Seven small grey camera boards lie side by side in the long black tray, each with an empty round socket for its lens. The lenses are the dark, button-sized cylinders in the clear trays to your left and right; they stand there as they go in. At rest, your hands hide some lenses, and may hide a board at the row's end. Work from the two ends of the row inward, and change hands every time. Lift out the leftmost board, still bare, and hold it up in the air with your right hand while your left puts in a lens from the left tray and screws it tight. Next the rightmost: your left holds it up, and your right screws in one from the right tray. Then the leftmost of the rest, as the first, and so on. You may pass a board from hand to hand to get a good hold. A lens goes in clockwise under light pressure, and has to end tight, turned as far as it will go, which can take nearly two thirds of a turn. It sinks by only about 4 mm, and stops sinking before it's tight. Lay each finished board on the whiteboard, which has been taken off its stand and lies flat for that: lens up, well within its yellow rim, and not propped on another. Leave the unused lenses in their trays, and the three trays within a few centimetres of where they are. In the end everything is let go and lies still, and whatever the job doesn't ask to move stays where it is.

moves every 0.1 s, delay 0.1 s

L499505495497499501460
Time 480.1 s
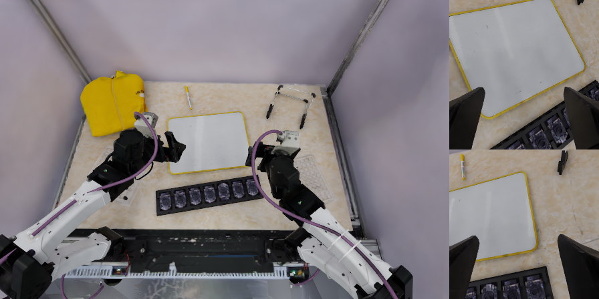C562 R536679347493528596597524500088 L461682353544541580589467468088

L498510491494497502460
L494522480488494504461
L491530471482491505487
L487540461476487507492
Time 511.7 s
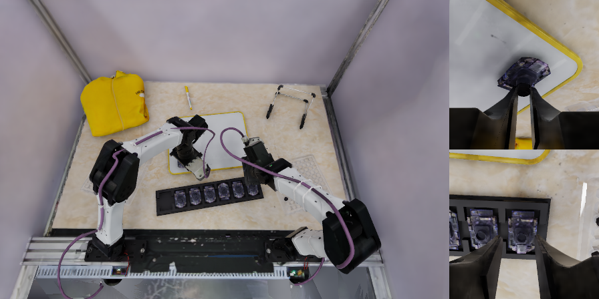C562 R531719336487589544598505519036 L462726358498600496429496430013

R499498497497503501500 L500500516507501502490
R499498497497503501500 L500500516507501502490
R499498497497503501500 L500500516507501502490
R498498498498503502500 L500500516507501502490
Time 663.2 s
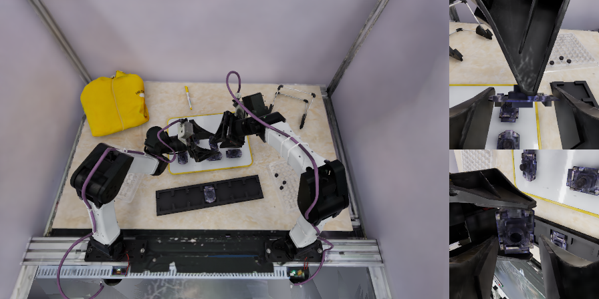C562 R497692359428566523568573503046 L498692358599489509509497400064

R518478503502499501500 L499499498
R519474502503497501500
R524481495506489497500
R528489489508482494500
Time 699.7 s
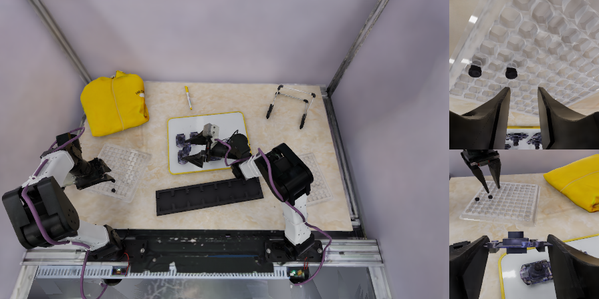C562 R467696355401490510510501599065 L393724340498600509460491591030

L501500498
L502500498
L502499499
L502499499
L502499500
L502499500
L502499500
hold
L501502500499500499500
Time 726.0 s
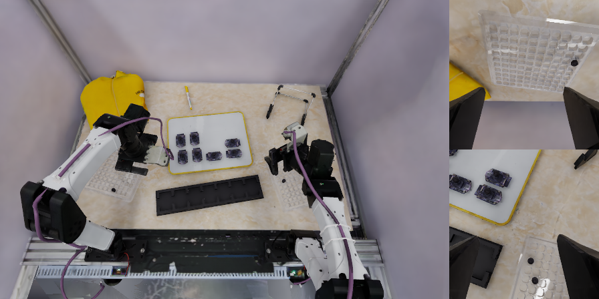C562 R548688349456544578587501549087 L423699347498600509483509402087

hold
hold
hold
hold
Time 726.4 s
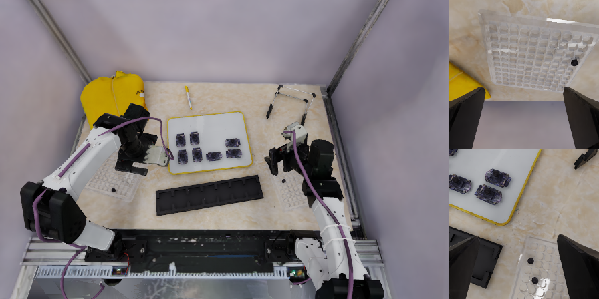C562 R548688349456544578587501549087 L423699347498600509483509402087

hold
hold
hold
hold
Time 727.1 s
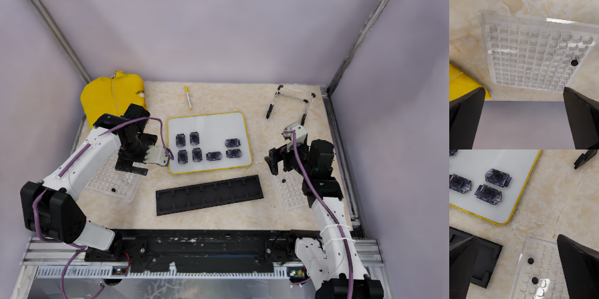C562 R548688349456544578587501549087 L423699347498600510483509402087

done
